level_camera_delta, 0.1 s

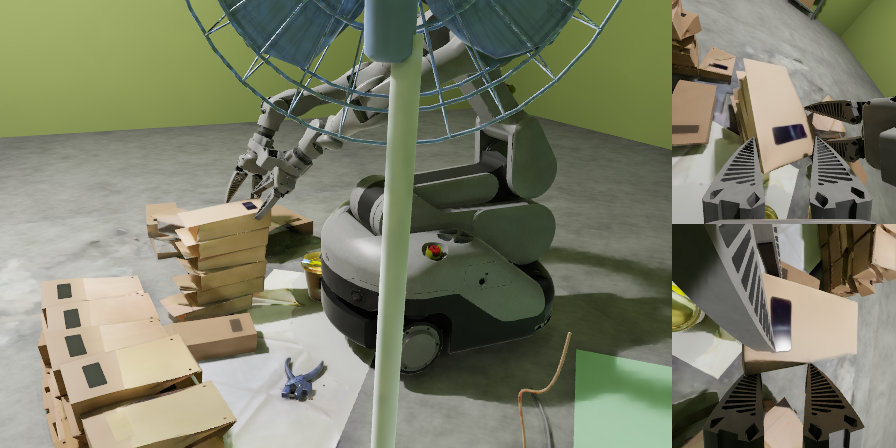R -320 606 1861, -36 91 -19, -82 -41 -40, 82. L -249 581 1781, -62 73 29, -12 -46 88, 101. Camera 936, 0 34 94, 100 0 0

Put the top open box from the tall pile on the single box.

R501502500501500500499 L502499506501501500499
